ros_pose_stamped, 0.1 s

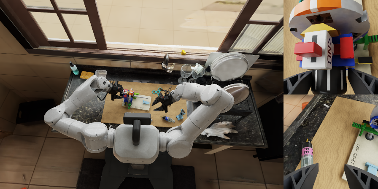R 288 -103 142, -21 72 -67, 95 30 3, 35. L 396 145 117, 17 -51 -85, -96 12 -26, 54. Camera -178 -25 1209, 47 2 -88, 6 -100 1
right_pose: {position: {x: 0.2883, y: -0.1030, z: 0.1421}, orientation: {x: -0.536, y: -0.739, z: -0.252, w: 0.321}}
right_gripper: {position: 0.0349}
left_pose: {position: {x: 0.3961, y: 0.1446, z: 0.1168}, orientation: {x: 0.612, y: -0.740, z: 0.259, w: 0.102}}
left_gripper: {position: 0.0537}

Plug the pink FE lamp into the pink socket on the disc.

right_pose: {position: {x: 0.2828, y: -0.1125, z: 0.1344}, orientation: {x: -0.533, y: -0.744, z: -0.241, w: 0.322}}
right_gripper: {position: 0.0353}
left_pose: {position: {x: 0.3960, y: 0.1462, z: 0.1188}, orientation: {x: 0.613, y: -0.740, z: 0.259, w: 0.100}}
left_gripper: {position: 0.0539}
